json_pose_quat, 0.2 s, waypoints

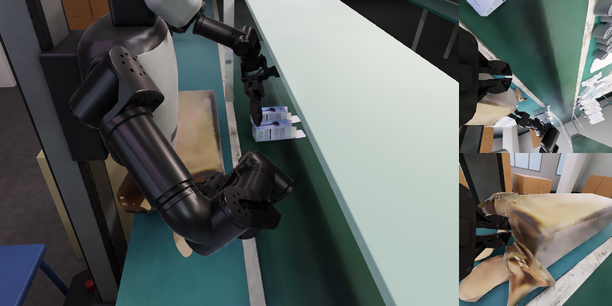R 124 9 74, -56 55 -62, 61 -23 -76, 3. L 361 302 149, 1 -78 -62, -47 -55 69, 3. Camera 181 -809 818, 6 81 -58, 100 -7 0
{"right": {"position": [0.124, 0.009, 0.074], "rotation": [0.422, -0.777, -0.452, 0.115], "gripper": 0.003}, "left": {"position": [0.361, 0.302, 0.149], "rotation": [0.421, 0.873, -0.219, 0.109], "gripper": 0.003}}

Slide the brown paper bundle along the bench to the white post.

{"right": {"position": [0.124, 0.007, 0.068], "rotation": [0.419, -0.779, -0.451, 0.117], "gripper": 0.002}, "left": {"rotation": [0.422, 0.873, -0.218, 0.109]}}
